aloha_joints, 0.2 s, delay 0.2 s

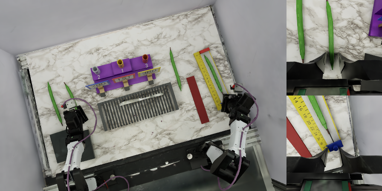R joints -44 77 39 -23 -11 -26, 214 -484 45, 47 -19 -86, -29 -96 5, 42. L joints -2 96 41 10 -6 -7, 383 309 19, 71 8 -70, 12 -99 1, 41. Camera 236 -21 1342, 11 -3 -99, -27 -96 0
[-0.034, 1.672, 0.707, 0.183, -0.098, -0.126, 0.45, -0.772, 1.336, 0.676, -0.408, -0.186, -0.453, 0.47]

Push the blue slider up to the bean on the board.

[-0.034, 1.672, 0.707, 0.183, -0.098, -0.126, 0.47, -0.774, 1.330, 0.673, -0.380, -0.174, -0.428, 0.47]
